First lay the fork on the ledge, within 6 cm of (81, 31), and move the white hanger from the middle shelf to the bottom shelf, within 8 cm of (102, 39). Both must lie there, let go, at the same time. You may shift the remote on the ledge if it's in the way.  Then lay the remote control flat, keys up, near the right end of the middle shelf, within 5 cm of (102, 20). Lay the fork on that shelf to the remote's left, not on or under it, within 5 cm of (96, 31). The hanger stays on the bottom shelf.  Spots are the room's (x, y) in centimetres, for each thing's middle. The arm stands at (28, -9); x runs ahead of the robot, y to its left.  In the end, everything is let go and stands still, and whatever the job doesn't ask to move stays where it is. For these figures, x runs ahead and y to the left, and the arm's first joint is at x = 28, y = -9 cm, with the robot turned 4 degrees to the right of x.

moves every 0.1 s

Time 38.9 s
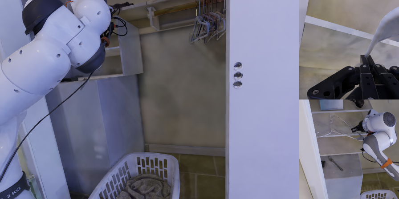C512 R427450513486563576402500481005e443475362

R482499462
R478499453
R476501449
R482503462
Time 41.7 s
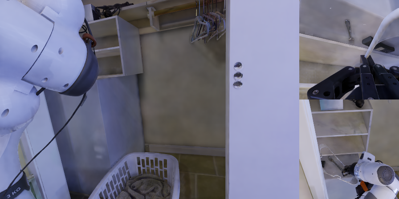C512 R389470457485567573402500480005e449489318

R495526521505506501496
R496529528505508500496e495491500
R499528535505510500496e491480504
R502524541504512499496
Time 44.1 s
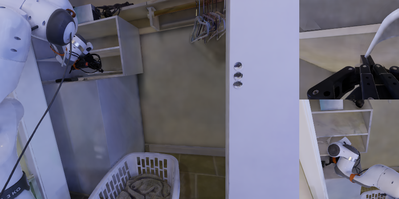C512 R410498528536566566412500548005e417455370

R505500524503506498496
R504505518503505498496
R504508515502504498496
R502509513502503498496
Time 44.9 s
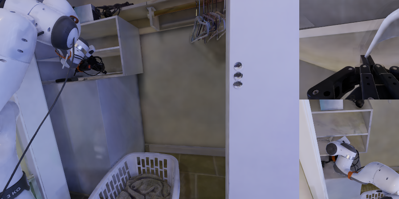C512 R414501534542564564415502553005e416458377

R496512511
R495509510
R494506509
R494505508
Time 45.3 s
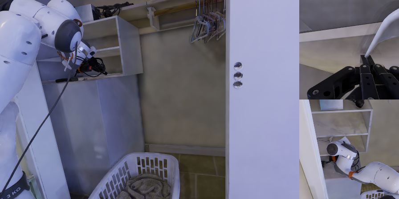C512 R414503535541564565415501553005e417459378

R494504507
R494504507
R494504507
R494504506
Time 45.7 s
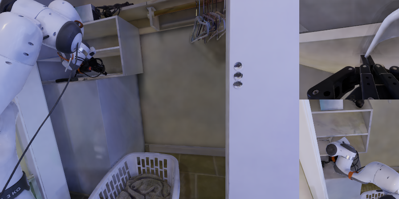C512 R413503536542564565415501553005e418460379

R496503505
R499502502
hold
hold
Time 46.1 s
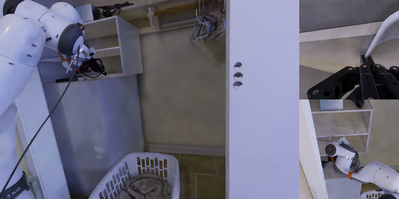C512 R413503537542563566415500553005e418461380

R500502499
R500502499
R500501499500500500524
R500501499500500500524
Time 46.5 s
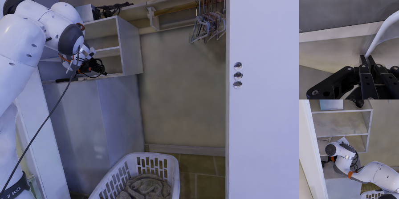C512 R413503537542563566416500554011e418461380

R495491493500499500522
R490481486500498500513
R485476480500491500507
R482474476499484500500e514493467
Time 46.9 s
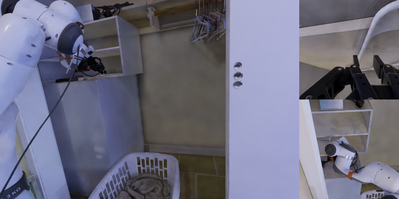C512 R410499535539562568414499551031e419461378

R483482476498477500505e522499466
R482490479498473500500
R481497483498470501506
R478499484498469501500
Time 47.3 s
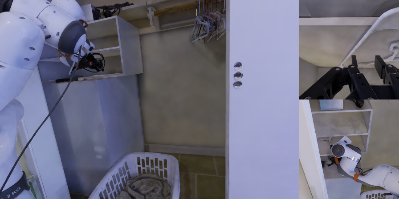C512 R407496531524563574405502530037e426462370

R475498484499468502507
R473496484499468502500
R472494483500468502506
R471493483500468502500
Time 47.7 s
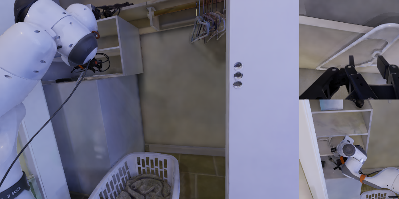C512 R402497528506565576400502506042e435468368

R469492482501468502506
R468490481501468502500
R466490480501468502507
R464490479501468501500
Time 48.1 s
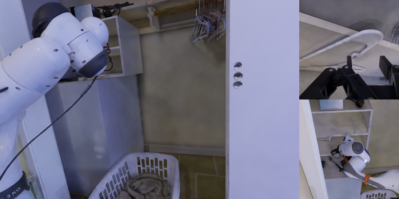C512 R393497524481566573403500474051e444479368

R462490478501468501507
R459490478501468501500
R457490478501468501508
R457489479501469501505
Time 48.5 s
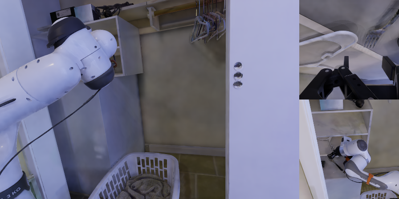C512 R382498518461567563415500448060e448488370

R459487479501469501508
R461486480501469501505
R472484486502477501500
R475484487502480501505
